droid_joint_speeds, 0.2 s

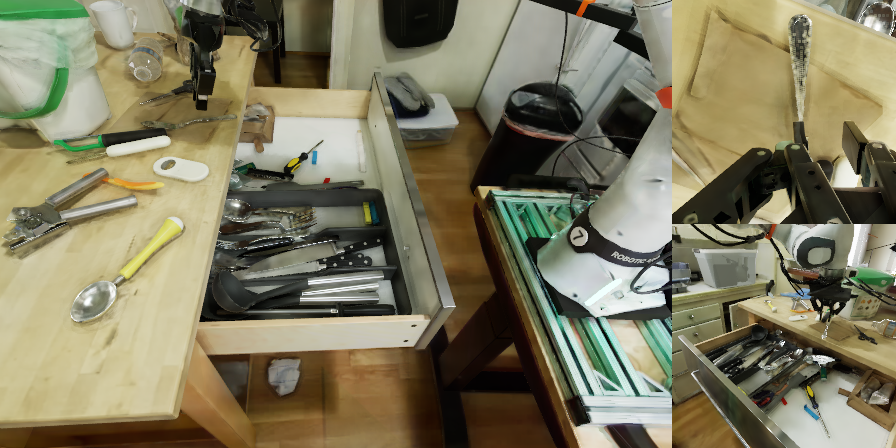R joints -22 45 -1 -68 15 124 -55, 758 -269 60, 25 12 -96, -41 91 1, 32. Camera 498 364 425, -4 -65 -76, -100 -1 6

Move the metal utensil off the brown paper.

[0.00, 0.17, 0.02, 0.07, 0.01, 0.10, -0.03, 0.66]
